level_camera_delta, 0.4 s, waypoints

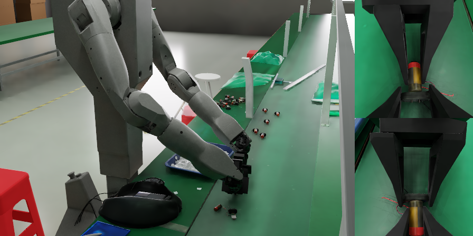R 245 855 1488, 18 64 75, 97 -1 -23, 16. L 251 859 1513, -21 54 -82, -97 0 25, 32. Base. Camera 876, 0 34 94, 100 0 0

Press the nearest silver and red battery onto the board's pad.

R500497502500500500511 L499500500500499499468 B500500500
